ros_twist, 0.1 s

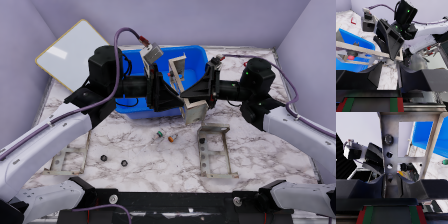R 260 -19 271, 13 99 -5, 2 -6 -100, 37. L 252 8 281, 17 -97 -16, -84 -22 50, 46. Camera -24 32 715, 47 0 -89, 1 -100 1

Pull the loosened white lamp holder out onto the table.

right_twist: {linear: {x: 0.000, y: 0.000, z: 0.000}, angular: {x: 0.00, y: 0.00, z: 0.00}}
right_gripper: {position: 0.000}
left_twist: {linear: {x: 0.003, y: -0.002, z: 0.001}, angular: {x: 0.00, y: 0.00, z: 0.00}}
left_gripper: {position: 0.042}
